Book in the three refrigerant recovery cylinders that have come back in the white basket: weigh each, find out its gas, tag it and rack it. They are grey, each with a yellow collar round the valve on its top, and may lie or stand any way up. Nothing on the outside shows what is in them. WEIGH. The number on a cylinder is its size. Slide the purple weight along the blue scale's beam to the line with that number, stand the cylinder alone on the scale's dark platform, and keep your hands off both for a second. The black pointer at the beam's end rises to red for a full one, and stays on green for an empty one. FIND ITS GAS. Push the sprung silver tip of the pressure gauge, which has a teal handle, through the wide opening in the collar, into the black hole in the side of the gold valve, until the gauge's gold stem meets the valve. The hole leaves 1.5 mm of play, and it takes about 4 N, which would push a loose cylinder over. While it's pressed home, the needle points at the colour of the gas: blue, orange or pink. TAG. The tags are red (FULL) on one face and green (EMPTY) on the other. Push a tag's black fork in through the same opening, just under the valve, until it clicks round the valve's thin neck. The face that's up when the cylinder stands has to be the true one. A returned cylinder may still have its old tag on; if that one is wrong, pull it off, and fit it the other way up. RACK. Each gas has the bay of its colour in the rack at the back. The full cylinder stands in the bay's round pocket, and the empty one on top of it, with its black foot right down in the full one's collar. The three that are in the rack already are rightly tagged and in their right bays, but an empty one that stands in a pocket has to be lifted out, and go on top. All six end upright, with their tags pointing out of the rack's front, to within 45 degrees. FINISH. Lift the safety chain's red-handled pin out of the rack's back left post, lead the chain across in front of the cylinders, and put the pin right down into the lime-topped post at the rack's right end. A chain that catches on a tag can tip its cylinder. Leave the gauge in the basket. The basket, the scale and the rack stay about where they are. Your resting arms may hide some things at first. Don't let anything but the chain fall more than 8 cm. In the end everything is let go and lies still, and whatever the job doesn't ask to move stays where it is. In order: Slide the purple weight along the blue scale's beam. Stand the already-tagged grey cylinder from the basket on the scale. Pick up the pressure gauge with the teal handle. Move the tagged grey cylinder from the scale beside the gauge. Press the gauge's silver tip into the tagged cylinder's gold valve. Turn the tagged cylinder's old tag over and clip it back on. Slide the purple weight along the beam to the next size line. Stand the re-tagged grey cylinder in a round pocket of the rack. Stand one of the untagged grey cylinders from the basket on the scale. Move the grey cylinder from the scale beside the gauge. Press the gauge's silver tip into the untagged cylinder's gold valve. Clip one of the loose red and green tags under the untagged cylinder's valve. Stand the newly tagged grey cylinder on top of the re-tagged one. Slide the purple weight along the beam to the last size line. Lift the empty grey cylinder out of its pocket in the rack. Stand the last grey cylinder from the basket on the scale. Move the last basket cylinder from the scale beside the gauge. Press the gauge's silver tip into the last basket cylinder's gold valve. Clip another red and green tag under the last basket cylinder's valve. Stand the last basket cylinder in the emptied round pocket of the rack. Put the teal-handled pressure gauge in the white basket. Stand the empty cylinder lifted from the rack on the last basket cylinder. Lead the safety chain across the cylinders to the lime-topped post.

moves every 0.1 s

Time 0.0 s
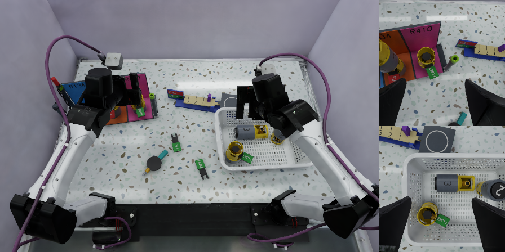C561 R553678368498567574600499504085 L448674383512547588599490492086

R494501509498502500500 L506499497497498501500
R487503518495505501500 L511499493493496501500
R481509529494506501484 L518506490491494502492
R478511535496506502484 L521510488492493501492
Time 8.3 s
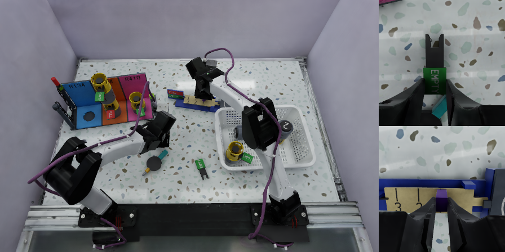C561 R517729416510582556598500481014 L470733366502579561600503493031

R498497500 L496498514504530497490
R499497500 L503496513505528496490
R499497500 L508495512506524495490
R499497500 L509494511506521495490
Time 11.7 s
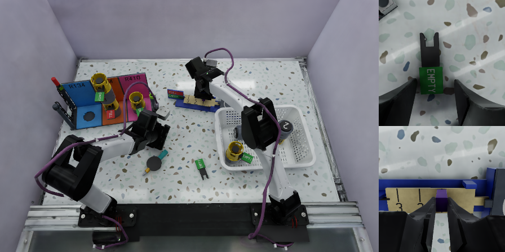C561 R517729416511582556598501480014 L468740369526578558591501459055

L500463502501507503500
L499469501500514507500
L497480496497521511500
L496484493496525513500
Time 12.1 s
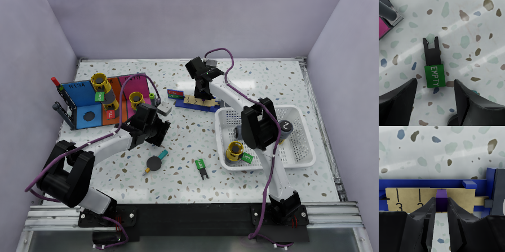C561 R517729416511582556598501480014 L468732370527578556587505452055

L498485492496527513500
L499486491496528512500
L501487489496529512500
L503489487495530512500
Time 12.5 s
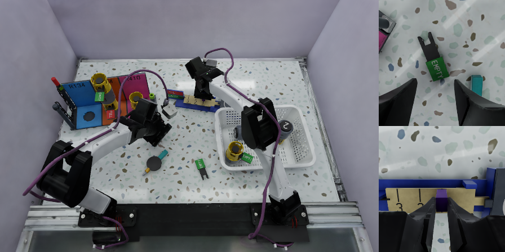C561 R517729416511582556598501480014 L467728368530583546570513430055

L504491486495530512500
L506492485495531511500
L506494484495531511500
L509493483494532510500
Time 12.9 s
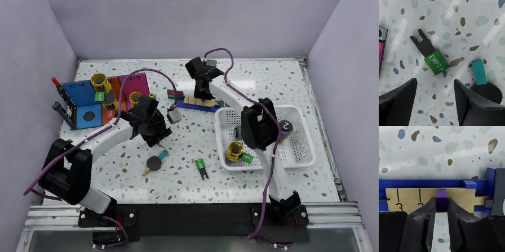C561 R517729416510582556598501481014 L467727366531588536548517414055

L511493482494532509500
L512493482494532508500
L512494480494532508500
L513494479494532507500
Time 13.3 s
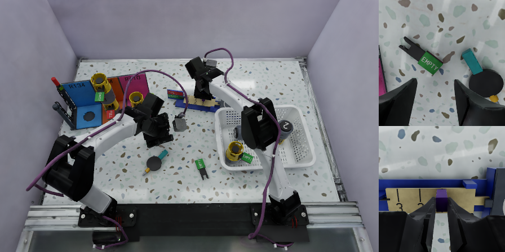C561 R517729416510582556598501481014 L470726364532592524522518404055

L514494479494532507500
L514494479494532506500
L515494479494532505500
L516494478493532505500
